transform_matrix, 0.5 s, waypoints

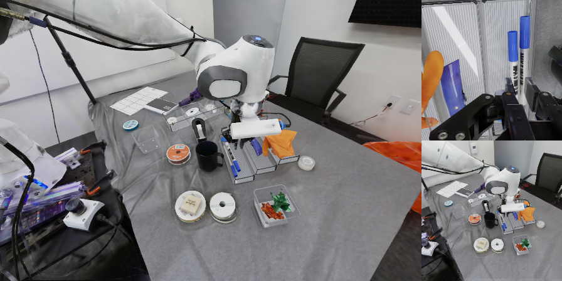R 623 -350 110, 2 11 -99, -87 48 4, 20. Camera 307 -658 536, 40 62 -67, 81 -58 -6
matrix: -0.485 -0.875 0.016 0.623 -0.868 0.483 0.111 -0.350 -0.105 0.039 -0.994 0.110; gripper: 0.020

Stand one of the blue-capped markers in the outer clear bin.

matrix: -0.395 -0.918 0.025 0.623 -0.913 0.396 0.099 -0.329 -0.100 0.016 -0.995 0.050; gripper: 0.019
